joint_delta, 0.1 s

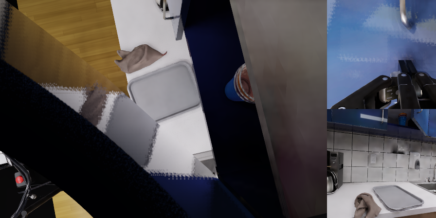R joints -1 -51 5 -112 7 121 -6, 376 69 972, 85 10 -51, -13 99 -2, 4. Camera 515 -38 1362, 2 6 -100, 97 -23 0

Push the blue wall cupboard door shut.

R506559518517511536506515
